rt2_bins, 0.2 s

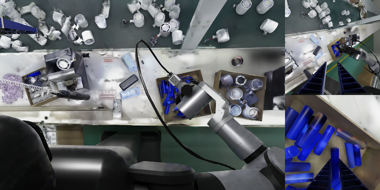R 262 -359 25, 28 0 -96, 69 -69 21, 19. L 377 133 431, 18 -74 -65, -19 -68 71, 27. Camera 154 -198 855, 10 6 -99, 0 -100 -6

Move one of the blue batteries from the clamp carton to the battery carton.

0 128 128 124 129 128 127 178 128 128 128 128 128 128 191
